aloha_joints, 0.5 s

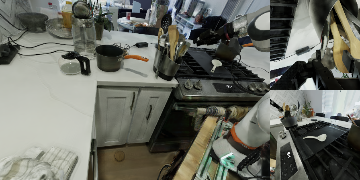R joints -6 -53 -23 -162 10 157 -8, 417 -169 269, 76 2 -64, 29 88 37, 40. Camera 230 625 475, 43 -64 -63, -75 -65 16
[-0.100, -0.930, -0.400, -2.834, 0.174, 2.739, -0.136, 0.48]

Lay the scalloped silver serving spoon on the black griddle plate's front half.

[0.015, -1.029, -0.553, -2.985, 0.279, 3.010, -0.151, 0.47]
